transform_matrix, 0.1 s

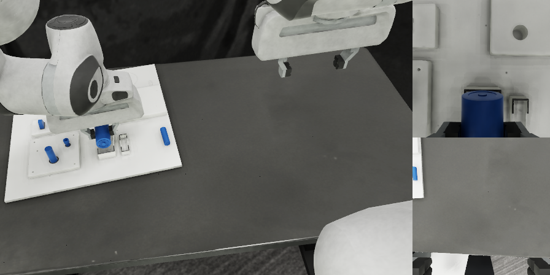R 334 -242 320, 1 -2 -100, 2 -100 2, 78. L 498 144 59, 0 0 -100, 10 -100 0, 33. Camera -122 5 700, 66 -11 -75, -17 -99 0
right matrix: 1.000 0.023 0.013 0.334 0.023 -1.000 -0.019 -0.242 0.013 0.019 -1.000 0.320; gripper: 0.078
left matrix: 0.995 0.098 0.003 0.498 0.098 -0.995 -0.002 0.144 0.003 0.002 -1.000 0.059; gripper: 0.033

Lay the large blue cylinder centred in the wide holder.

left matrix: 0.995 0.098 0.004 0.495 0.098 -0.995 -0.002 0.143 0.004 0.002 -1.000 0.061; gripper: 0.028
